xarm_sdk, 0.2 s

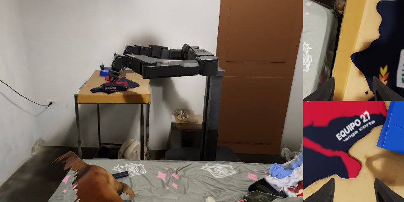R 528 -413 79, 33 5 -94, 15 -99 0, 49. L 609 18 80, 33 5 -94, 14 -99 0, 50. Camera 530 1783 585, -10 -93 -34, -99 11 0
right.set_servo_cartesian([527.9, -412.9, 79.1, -179.9, -19.7, 8.7])
right.set_gripper_position(417)
left.set_servo_cartesian([609.3, 17.8, 79.6, -179.8, -19.3, 8.0])
left.set_gripper_position(422)

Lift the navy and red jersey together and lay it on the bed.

right.set_servo_cartesian([530.3, -415.7, 63.3, -179.8, -18.3, 8.7])
right.set_gripper_position(424)
left.set_servo_cartesian([618.0, 18.7, 64.9, -180.1, -18.0, 8.1])
left.set_gripper_position(423)
